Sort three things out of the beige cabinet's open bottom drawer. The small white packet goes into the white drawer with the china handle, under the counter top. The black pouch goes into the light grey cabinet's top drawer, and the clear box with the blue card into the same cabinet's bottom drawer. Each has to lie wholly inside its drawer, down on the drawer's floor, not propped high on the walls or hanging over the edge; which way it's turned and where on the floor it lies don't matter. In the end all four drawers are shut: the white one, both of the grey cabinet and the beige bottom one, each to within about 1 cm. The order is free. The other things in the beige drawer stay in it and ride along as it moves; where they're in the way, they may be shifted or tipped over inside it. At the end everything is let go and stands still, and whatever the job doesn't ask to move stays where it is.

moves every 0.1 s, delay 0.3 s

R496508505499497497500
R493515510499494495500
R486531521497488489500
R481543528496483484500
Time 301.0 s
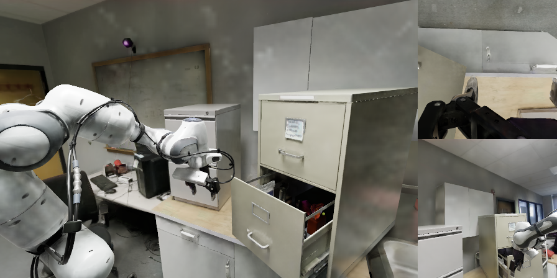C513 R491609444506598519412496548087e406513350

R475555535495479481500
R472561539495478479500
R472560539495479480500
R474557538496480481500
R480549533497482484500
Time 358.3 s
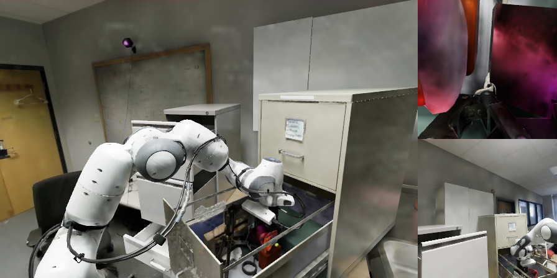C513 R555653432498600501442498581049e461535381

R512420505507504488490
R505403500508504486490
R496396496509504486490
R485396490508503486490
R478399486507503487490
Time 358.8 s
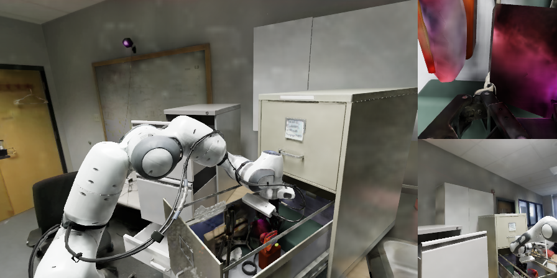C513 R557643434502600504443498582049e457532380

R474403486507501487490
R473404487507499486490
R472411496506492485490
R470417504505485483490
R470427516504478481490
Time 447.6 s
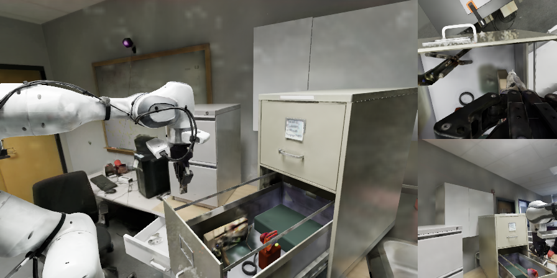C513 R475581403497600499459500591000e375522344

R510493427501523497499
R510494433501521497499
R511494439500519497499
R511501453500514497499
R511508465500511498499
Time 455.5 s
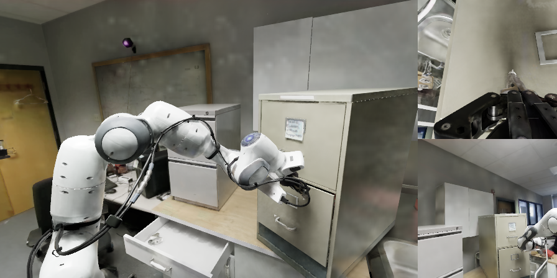C513 R590600426566572523466502594000e445523376

R517494519503499498499
R515494518503499498499
R515494517503499497499
R515494517503499497499
R515494517503499497499
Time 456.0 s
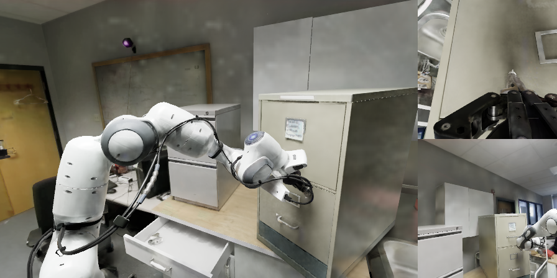C513 R592600427566572523466502594000e447524377

R515494517503499497499
R515494517503499497499
R515494517503499497499
R515494517503499497499
R515494517503499497499
R515494517503499497499
R500500500500500500499
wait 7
R490502498499500502499
R480502495499500505499
R459504490497500509499
R440505484496499513499
R422509483495499515499
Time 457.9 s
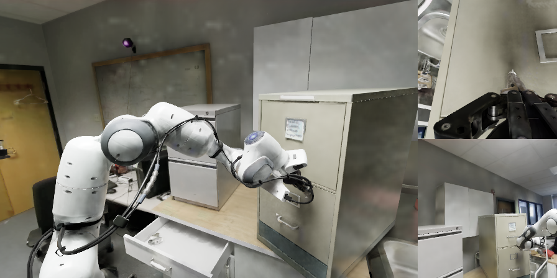C513 R592599427566572523466502594000e446524377

R410513484494498516499
R406522489494497515499
R405529494494496513499
R409537501495495511514
R412542506495494509500
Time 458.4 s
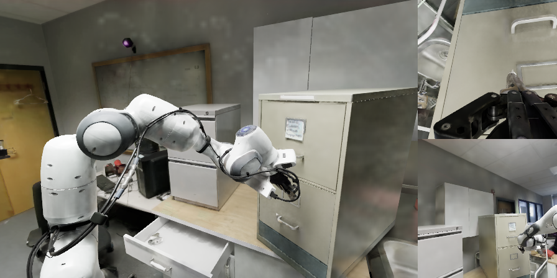C513 R574602425554582520462502593000e436518373

R415544509495494508500
R418544511495494507494
R421542511495493505494
R423541512496493504500
R424540511496493504500
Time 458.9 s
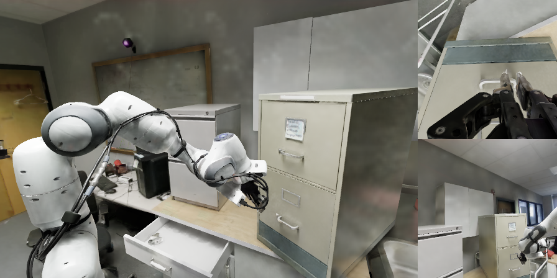C513 R544616428540590519453503588014e422514368

R425540511496494504500
R426539511496494504500
R426539512496494504500
R427539512496494504506
R428539512496493504506
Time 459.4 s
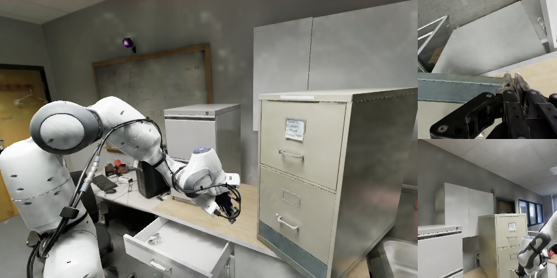C513 R517632435530594517443504582009e416513367

R429539512496493504507
R429540513496493504500
R430541514496494504500
R431543515496494505500
R431545516496494505500
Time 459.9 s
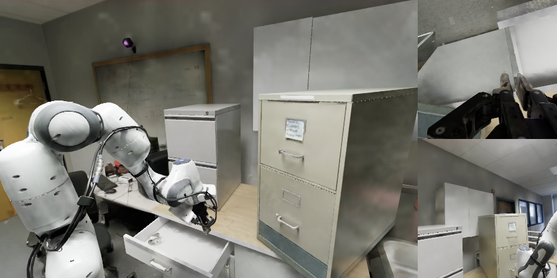C513 R490648441522597513433505574016e414513369

R431546517496494506500
R431547517496494506506
R430547518497494507506
R429547519497494507507
R429548520496494507500
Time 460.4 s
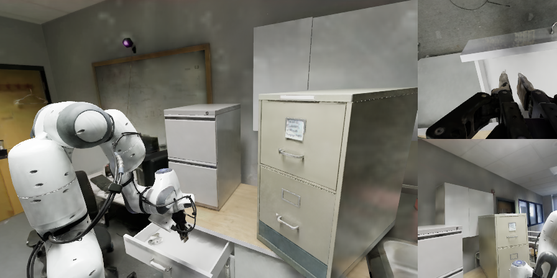C513 R464662446515599509424506565018e416514376

R429548522496494507500
R430548524496494508500
R438552523497495507500
R446556521498496506500
R460558517499498504500
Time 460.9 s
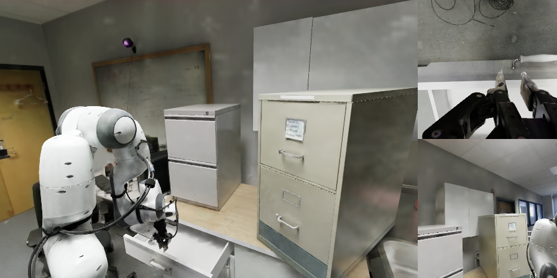C513 R437678452508600504417504555025e424519389

R471558514
R482555511501501501500
R489552509502501500500
R493548507503502499500
R495546506503502499500
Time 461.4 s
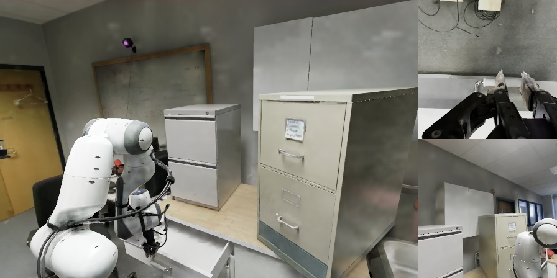C513 R420695457502600502413501549025e426531409

R496549505503502499500
R497553505504501498500
R502551509503501498500e443564539
R506548514502502498500
R509537519
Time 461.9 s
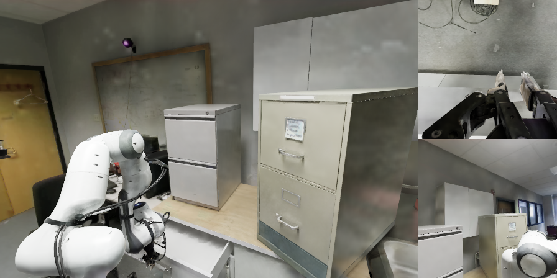C513 R419709459503600506413500549025e412545426

R512525521502503501500
R509515516502504502500
R503509509501504503500
R497507502500503503500
R495506499500502503500
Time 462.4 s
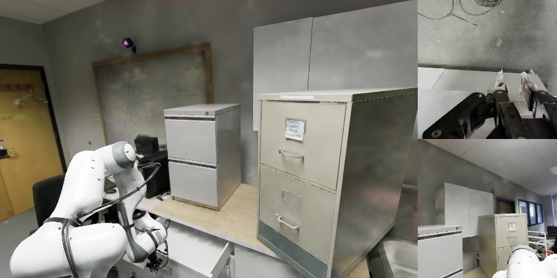C513 R422722463507599509412502548025e400560435

R495506497499502502500
R495506497499502502500
R495506497499502502500
R498504498
R500502499
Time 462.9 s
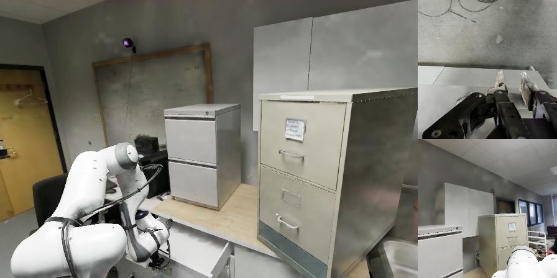C513 R422723465507599509413501549025e402561436

hold
hold
hold
hold
hold
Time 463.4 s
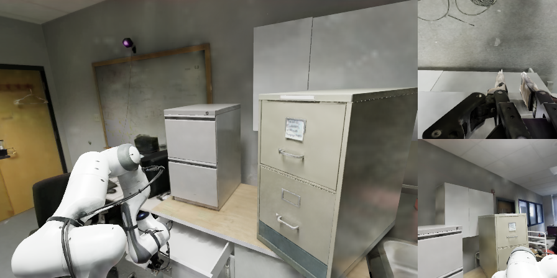C513 R422724465505599509413500550025e404562437

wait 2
R503499504
R505499508
R508499513
R511498517
R516497525503501499500
R522494536506501497500e510501500
R530493551509500495500
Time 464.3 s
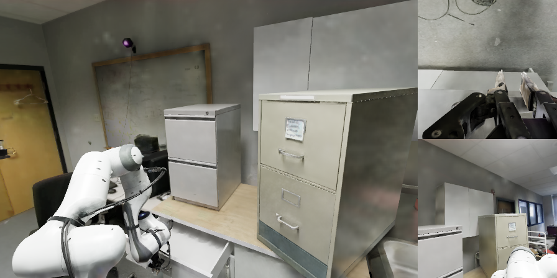C513 R422725466505600508413500550025e406562437

R536494562510499493500
R541495570512499493500
R544496575512499492500
R545496577513499492500
R545496577513499492500
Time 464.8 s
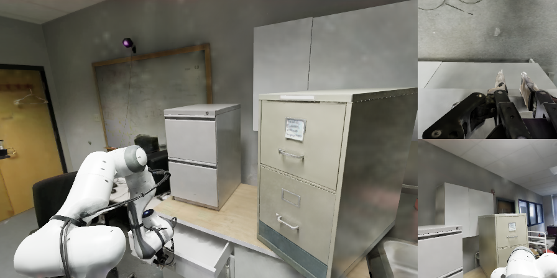C513 R426725474507599512414500551025e410563437

R544496576513499493500
R544496575513498493500
R541496570512498493500
R538496565511498493500
R533495556509498495500
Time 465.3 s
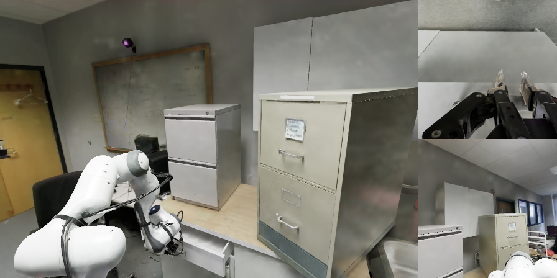C513 R440725497515596524414500552025e412570440

R528495548507498496500
R525495542505498497500
R522495538503498498500
R519495532503498498500
R517495528502498498500e520506498
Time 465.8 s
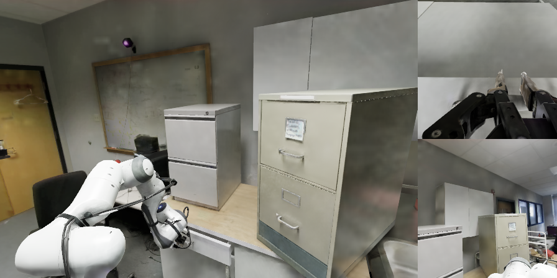C513 R449725513519593532414500551025e416577441

R514495524502498498500
R513496521501498498500
R512496520
R512496520
R512496520
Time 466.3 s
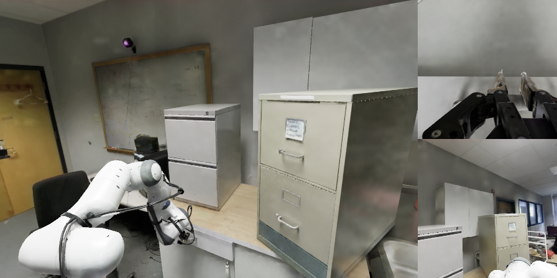C513 R453725520520592533414500551025e423579441

R512496520
R510496518
R509496515
R508496513
R507496511
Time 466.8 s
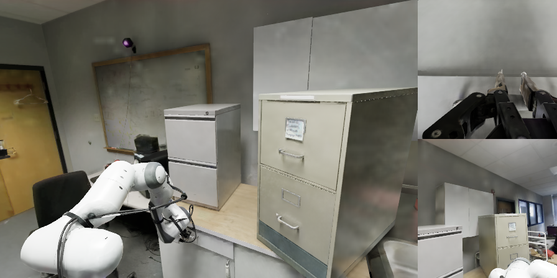C513 R455725523520592533414500551025e427580440

R506496511
R506496510
R506496510
R505496508
R504496506
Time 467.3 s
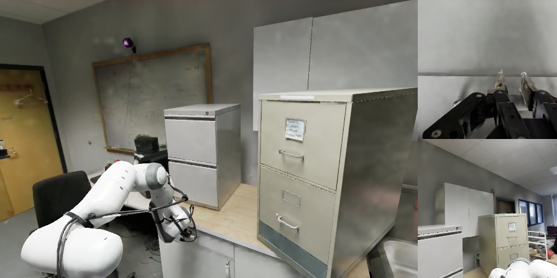C513 R456725524520592534414500551025e428580440

R504496506
R504496506
R504496506
R504496506
R504496506
R504496506
R504496506
R504496506
R504496506
R500493499502500499507
R496489492502500499507
R487480478501500500511
R480472463500500500506
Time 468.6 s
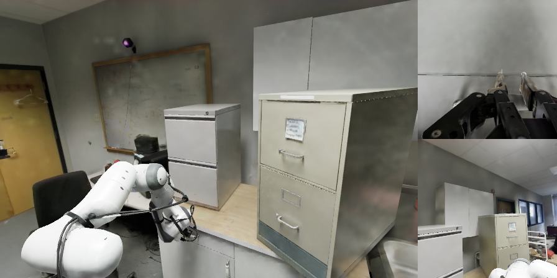C513 R456725525520592534414500551026e427580440

R473460451497501502516
R469451441494502503511
R470447441491503505518
R474446443490502506509
R478448446489501506517
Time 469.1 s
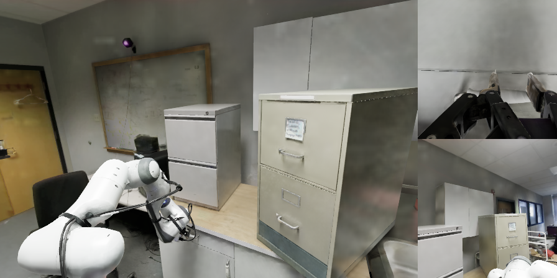C513 R453719521520591536412500548045e422575440

R480449450489499506509
R481452452488498505516
R480455453488498505508
R480464457490498505511
R480472460491498504500
